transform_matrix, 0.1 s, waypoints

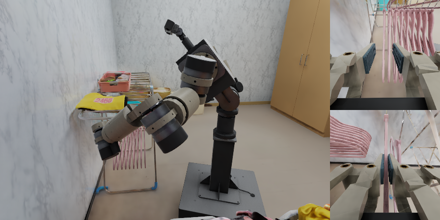R 451 -150 43, 83 31 -47, 36 -93 0, 6. L 563 389 62, 29 -74 -60, -93 -36 -1, 30. Base. Head 14 65. Camera 114 1164 534, 22 -91 -34, -97 -24 0
right matrix: 0.437 0.356 0.826 0.451 0.168 -0.934 0.314 -0.150 0.884 0.001 -0.468 0.043; gripper: 0.006
left matrix: 0.213 -0.932 0.292 0.563 -0.564 -0.361 -0.742 0.389 0.798 -0.007 -0.603 0.062; gripper: 0.030
base: 0.000 0.000 0.000
head: 0.244 1.137

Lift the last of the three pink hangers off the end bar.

right matrix: 0.438 0.355 0.826 0.449 0.169 -0.935 0.313 -0.150 0.883 0.002 -0.470 0.043; gripper: 0.000
left matrix: 0.210 -0.933 0.294 0.565 -0.561 -0.361 -0.745 0.386 0.801 -0.009 -0.599 0.060; gripper: 0.016
base: 0.000 0.000 0.001
head: 0.242 1.129
